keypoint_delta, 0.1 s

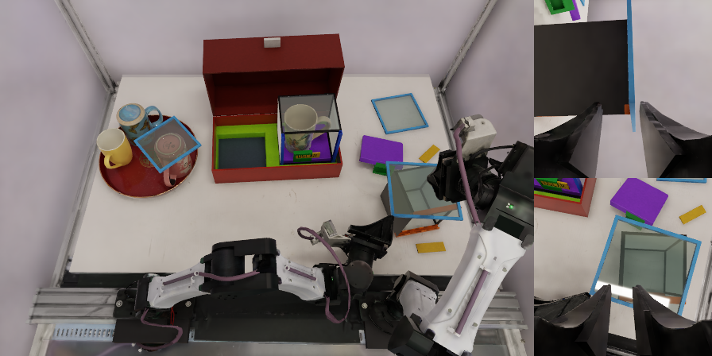R 346 674 380, -19 57 80, 97 -1 24, 23. L 274 843 345, 33 2 94, 7 -100 0, 38. Camera 981, -1 87 49, 100 1 0

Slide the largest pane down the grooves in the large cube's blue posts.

R501500502501499500492500499 L516493502484489504492498504
